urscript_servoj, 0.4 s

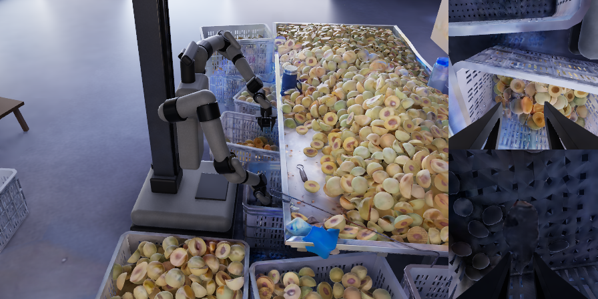R joints -22 16 -69 -63 -15 42 -30, 398 -91 80, 6 -1 -100, 99 -10 6, 22. L joints -76 69 -92 -127 9 45 -43, 375 206 425, 10 0 -100, -100 0 -10, 41. Torso joints 136. Base. Camera 347 -1501 1461, -9 82 -56, 99 11 0
servoj([-0.3815, 0.2799, -1.2101, -1.0911, -0.2595, 0.7270, -0.5155]) # right
rq_move(192) # right
servoj([-1.3229, 1.2097, -1.6060, -2.2153, 0.1606, 0.7841, -0.7518]) # left
rq_move(138) # left
set_torso([0.136])
set_base([0.000, 0.000, 0.0000])

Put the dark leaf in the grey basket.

servoj([-0.3513, 0.2270, -1.1706, -0.9899, -0.3055, 0.6734, -0.5155]) # right
rq_move(201) # right
rq_move(133) # left
set_base([0.000, 0.000, -0.0002])
